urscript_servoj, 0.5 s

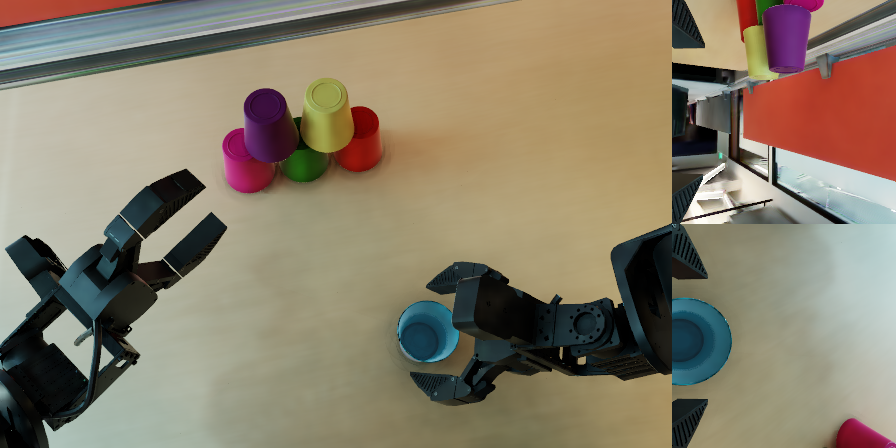R joints -42 -77 68 -152 -73 47 -14, 257 -89 75, 24 52 -82, 90 -43 0, 104. L joints 93 98 57 -131 151 -4 -29, 423 107 233, 57 -82 0, 0 0 100, 107. Camera 159 38 771, 35 -7 -93, -21 -98 0
servoj([-0.7365, -1.3494, 1.1828, -2.6506, -1.2820, 0.8220, -0.2500]) # right
rq_move(8) # right
servoj([1.6214, 1.7034, 0.9907, -2.2785, 2.6409, -0.0672, -0.5084]) # left
rq_move(1) # left

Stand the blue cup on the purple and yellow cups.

servoj([-0.7498, -1.3500, 1.1712, -2.6520, -1.3107, 0.8315, -0.2517]) # right
rq_move(102) # right
rq_move(0) # left
